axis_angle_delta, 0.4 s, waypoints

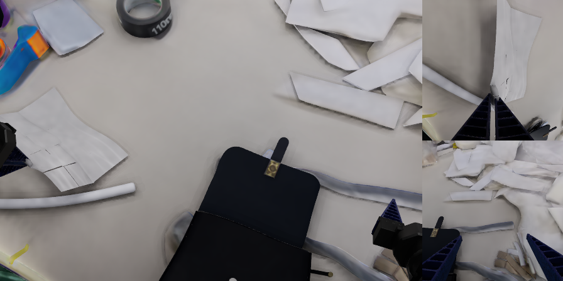R 432 -212 222, 78 14 -61, 17 -99 -2, 103. L 260 421 87, 37 -7 -93, 91 -17 37, 8. Camera 149 -8 879, 34 17 -92, 45 -89 0

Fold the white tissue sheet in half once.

left position: 0.0 0.0 0.0; rotation: -0.47 0.78 -0.41 0.2; gripper: 0.0
